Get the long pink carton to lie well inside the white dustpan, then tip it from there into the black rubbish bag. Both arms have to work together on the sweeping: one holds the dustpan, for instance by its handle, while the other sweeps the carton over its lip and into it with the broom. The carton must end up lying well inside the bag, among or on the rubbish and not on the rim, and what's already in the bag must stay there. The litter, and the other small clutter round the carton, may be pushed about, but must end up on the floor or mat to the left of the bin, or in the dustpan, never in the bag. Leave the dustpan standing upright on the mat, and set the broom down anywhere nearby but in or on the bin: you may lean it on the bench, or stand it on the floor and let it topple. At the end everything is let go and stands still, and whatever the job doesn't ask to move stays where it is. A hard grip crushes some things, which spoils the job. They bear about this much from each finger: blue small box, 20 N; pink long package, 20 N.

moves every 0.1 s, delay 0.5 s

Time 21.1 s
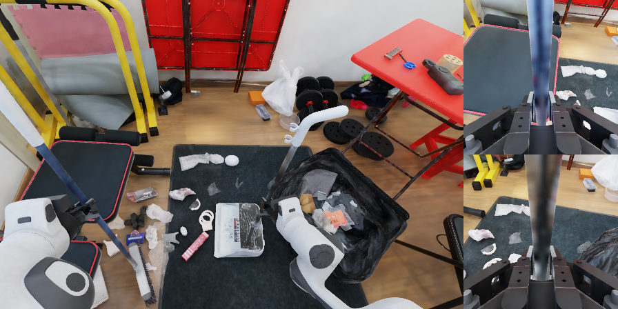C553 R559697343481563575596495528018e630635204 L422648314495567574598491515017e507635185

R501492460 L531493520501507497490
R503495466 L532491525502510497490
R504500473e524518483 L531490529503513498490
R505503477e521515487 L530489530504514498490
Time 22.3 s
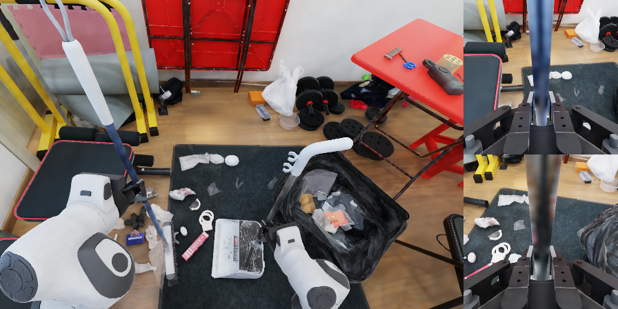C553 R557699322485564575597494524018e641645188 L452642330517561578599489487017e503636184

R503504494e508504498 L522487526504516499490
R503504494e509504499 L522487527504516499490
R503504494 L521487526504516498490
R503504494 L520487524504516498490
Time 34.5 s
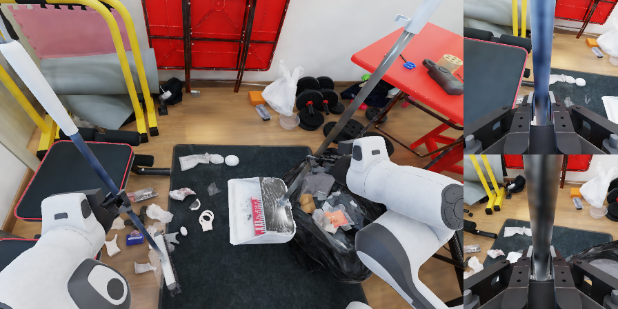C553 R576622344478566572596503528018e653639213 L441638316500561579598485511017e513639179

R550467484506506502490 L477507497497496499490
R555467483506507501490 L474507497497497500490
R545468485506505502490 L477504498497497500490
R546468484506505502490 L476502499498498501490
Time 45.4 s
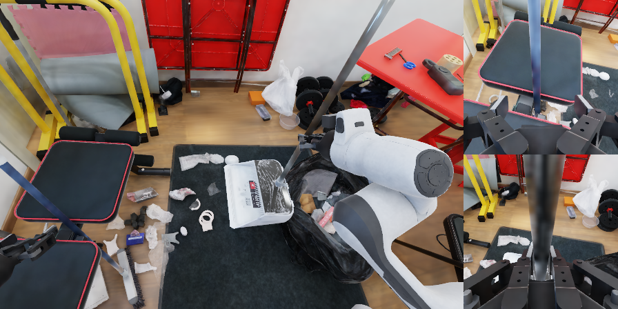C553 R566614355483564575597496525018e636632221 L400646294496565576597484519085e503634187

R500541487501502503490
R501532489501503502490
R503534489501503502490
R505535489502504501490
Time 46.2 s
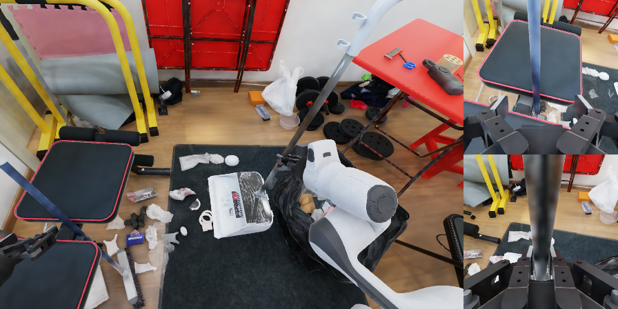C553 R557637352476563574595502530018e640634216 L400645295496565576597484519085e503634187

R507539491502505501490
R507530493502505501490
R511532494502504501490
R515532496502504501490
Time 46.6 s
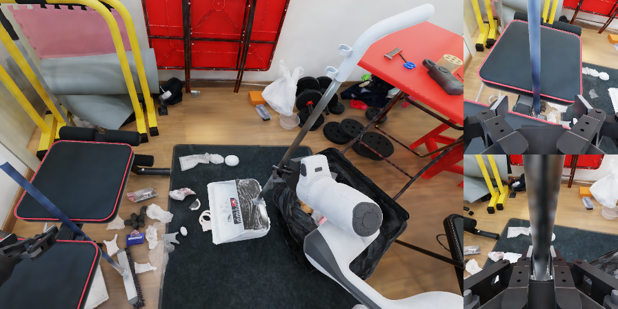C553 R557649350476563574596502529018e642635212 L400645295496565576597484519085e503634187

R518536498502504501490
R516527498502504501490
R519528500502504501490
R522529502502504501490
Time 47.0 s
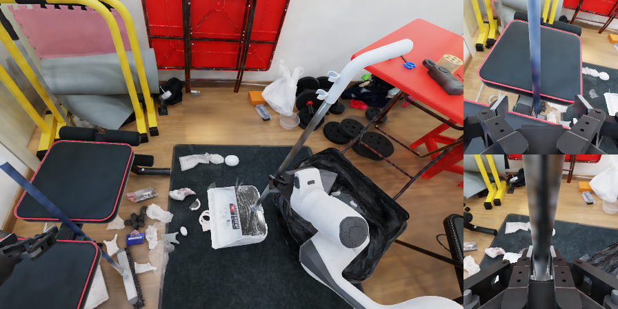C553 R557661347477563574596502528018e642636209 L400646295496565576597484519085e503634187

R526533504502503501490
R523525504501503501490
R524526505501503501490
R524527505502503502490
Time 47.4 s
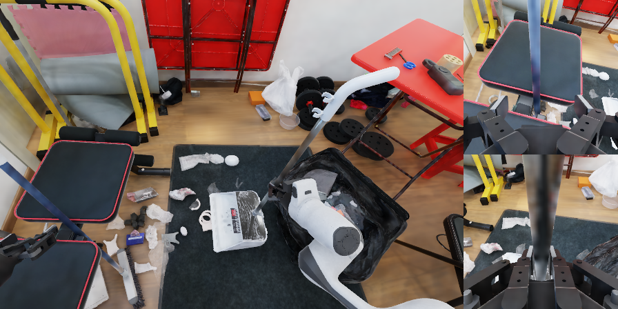C553 R560672346478563575596502527018e642637207 L400646295496565576597484519085e503634187

R526532506502503502490
R522525505502503501490
R516529505501503501490
R509532505501503501490
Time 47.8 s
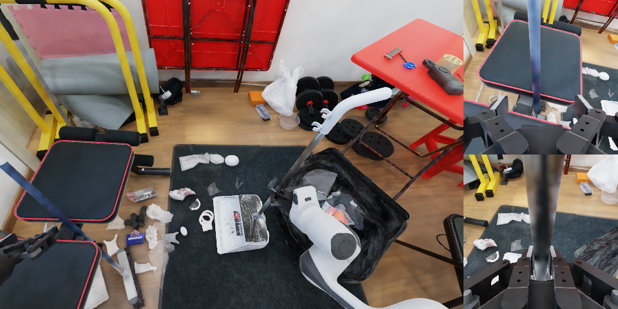C553 R565683347478563575596501527018e641637205 L400646295496565576597484519085e503634187

R505528506501503501490
R503525506500503501490
R503520507500503501490
R503510508501503501540
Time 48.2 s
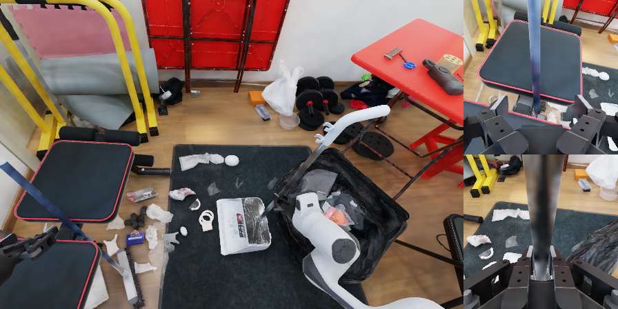C553 R571692347478562575596501527018e640637205 L400646295496565576597484519085e503634187

R503505507501503500540
R503504506500503500540
R504504505499503500540
R505505505499503500540
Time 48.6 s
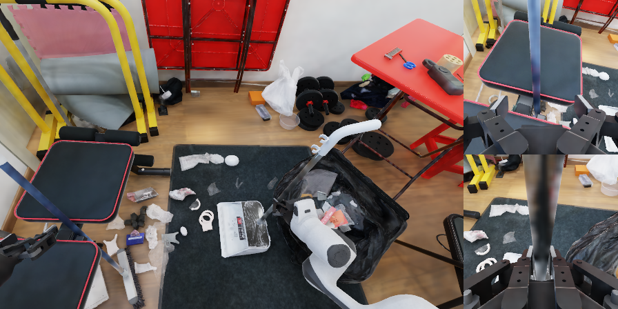C553 R572701346478562575596502527018e635636205 L400646295496565576597484519085e503634187

R505505506499503499540
R504505505499503499533
R502504505499502499525
R501502504499501500517
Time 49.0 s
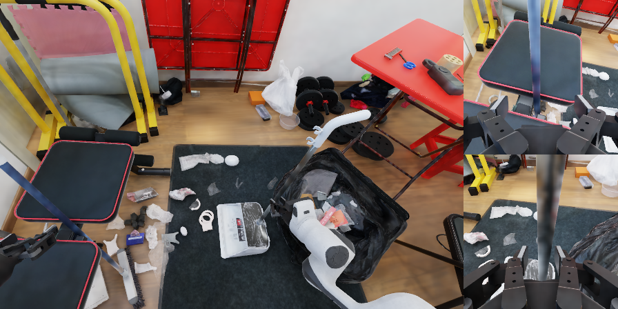C553 R571702347477561576596502527039e632635206 L400646295496565576597484519085e503634187

R500500503500500500509
R500499502
hold
hold
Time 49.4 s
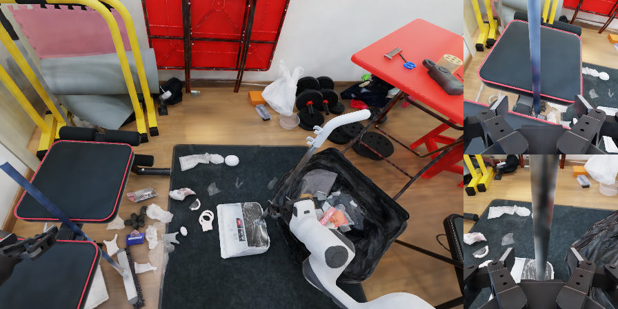C553 R572703347479561576597502525072e631635206 L400646295496565576597484519085e503634187

hold
hold
hold
hold
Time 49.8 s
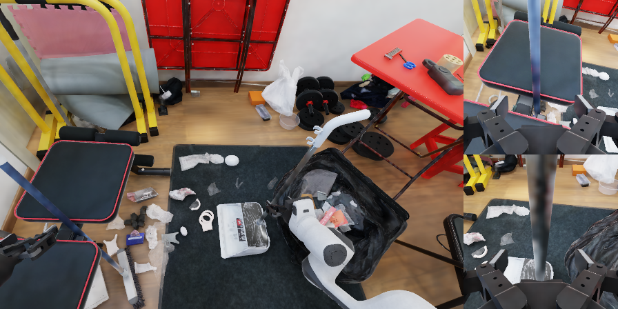C553 R573704348479561576597502524085e630635207 L400646295496565576597484519085e503634187

R503489489
R506479478
R508472470
R508474469
R508477468
R508483470
R508488473497499499500
R506491476497498499500
R505494478497498499500
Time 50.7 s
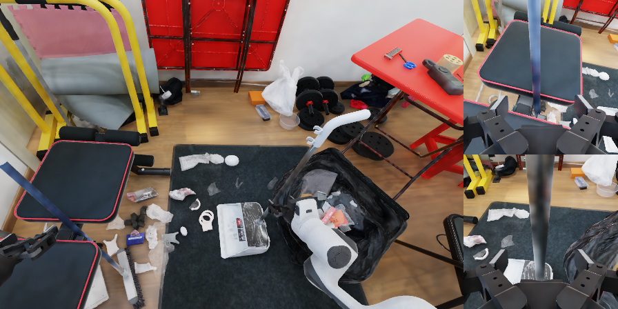C553 R573698346480560577597503524085e635637203 L400646295496565576597484519085e503634187

R504496480497497499500
R503498482497497499500
R503499483496497499500
R502500484496497499500
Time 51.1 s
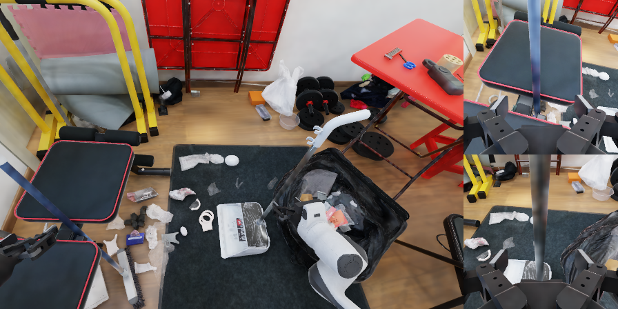C553 R575690341480559578597502522085e643642196 L400646295496565576597484519085e503634187

R502500484496497499500
R501501486497497499500
R501503488497497499500
R500505489497497499500e517508500
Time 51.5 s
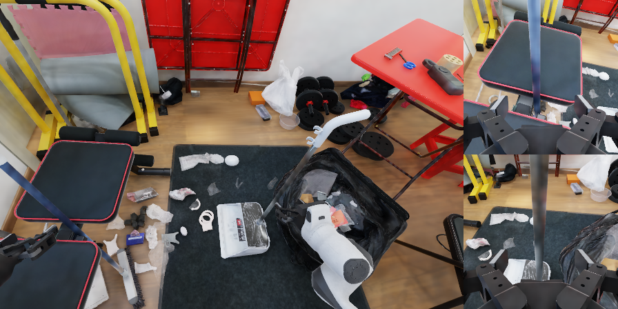C553 R576686338481559579597502522085e647645192 L400646295496565576597484519085e503634187

R500507490496497499500e516507501
R500507490496497499500
R500507491497497499500
R500505492498498499500
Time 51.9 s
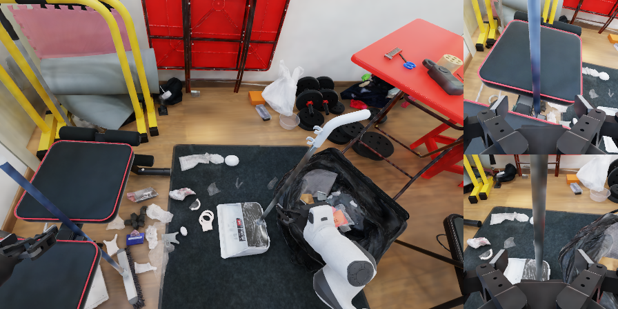C553 R576685336481559579597502522085e649647191 L400646295496565576597484519085e503634187

R500504494
R500502496
R500501498
hold
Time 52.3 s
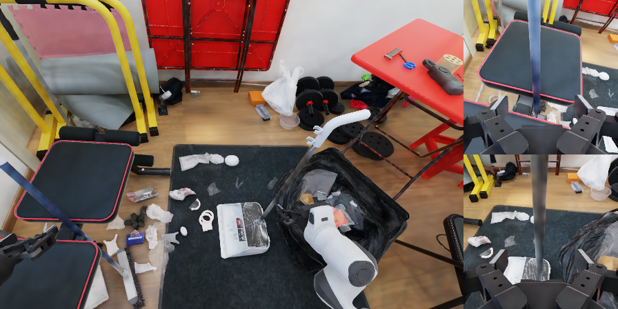C553 R576685335480560578597502523085e651647191 L400646295496565576597484519085e503634187

hold
hold
hold
hold
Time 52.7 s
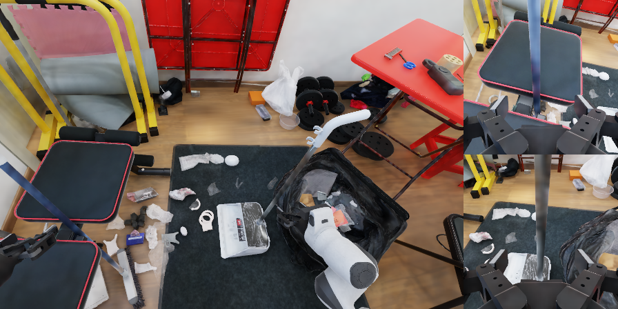C553 R576686334480561576597502524085e653649191 L400646295496565576597484519085e503634187

hold
hold
hold
hold
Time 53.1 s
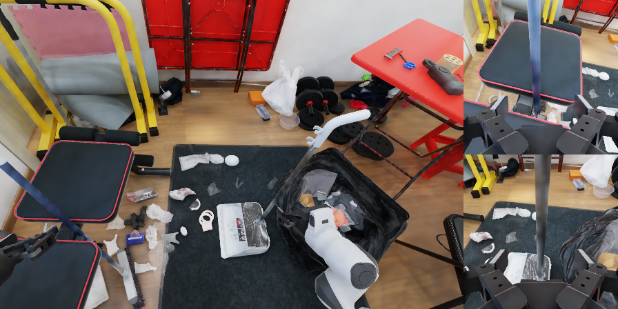C553 R576686333479561576597502524085e653649190 L400646295496565576597484519085e503634187

hold
hold
hold
hold
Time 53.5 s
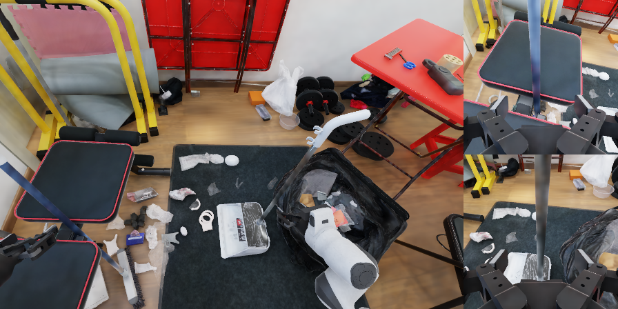C553 R576686333479561576597502524085e653649190 L400646295496565576597484519085e503634187

hold
hold
hold
hold
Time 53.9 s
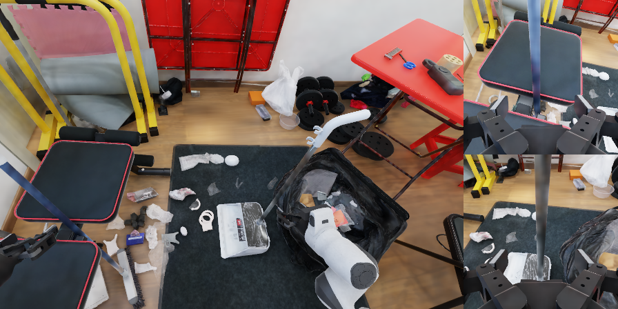C553 R576686333479561576597502524085e653649190 L400646295496565576597484519085e503634187

done
